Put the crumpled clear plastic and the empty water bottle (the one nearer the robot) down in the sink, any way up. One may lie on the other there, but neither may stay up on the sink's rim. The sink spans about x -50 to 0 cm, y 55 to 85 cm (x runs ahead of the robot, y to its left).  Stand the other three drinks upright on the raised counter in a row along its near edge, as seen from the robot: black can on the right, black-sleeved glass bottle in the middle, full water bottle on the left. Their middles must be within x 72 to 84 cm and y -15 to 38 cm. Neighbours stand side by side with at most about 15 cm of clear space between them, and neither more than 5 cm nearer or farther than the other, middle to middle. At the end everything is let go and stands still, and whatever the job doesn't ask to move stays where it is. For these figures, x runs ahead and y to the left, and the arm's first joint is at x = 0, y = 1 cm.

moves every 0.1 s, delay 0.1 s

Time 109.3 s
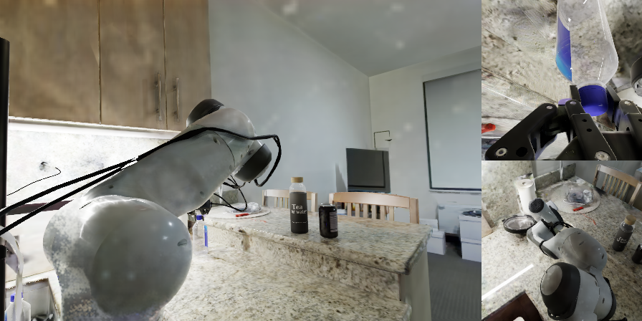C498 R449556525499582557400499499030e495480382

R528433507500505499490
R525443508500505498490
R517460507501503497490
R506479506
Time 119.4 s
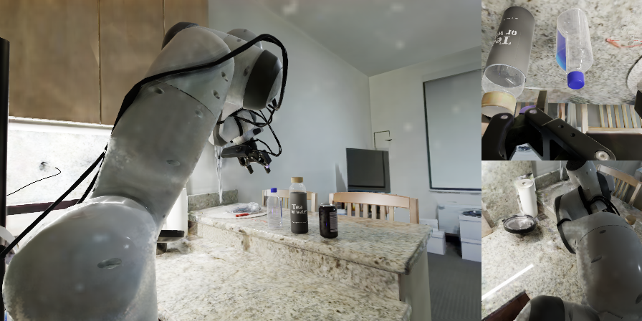C498 R523506498539582542427500568088e495451351

hold
hold
hold
hold
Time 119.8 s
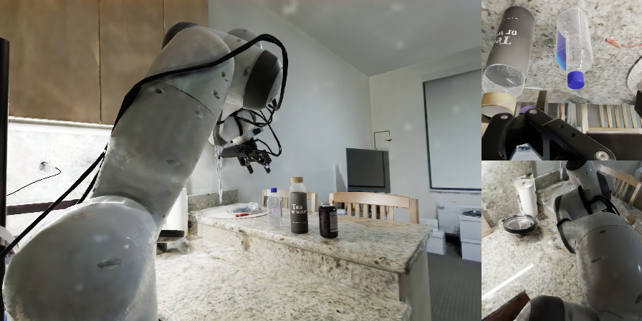C498 R523506498539582542427500568088e495451351

hold
hold
hold
hold
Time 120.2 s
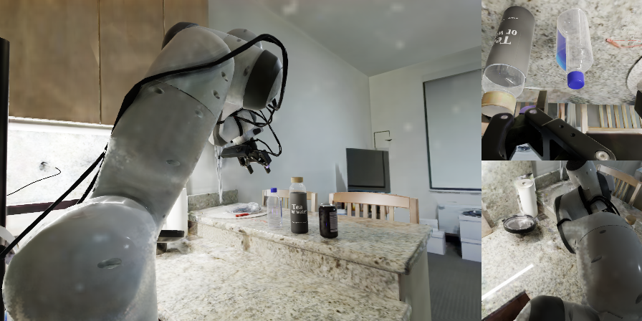C498 R523506498539582542426501568088e495451351

done
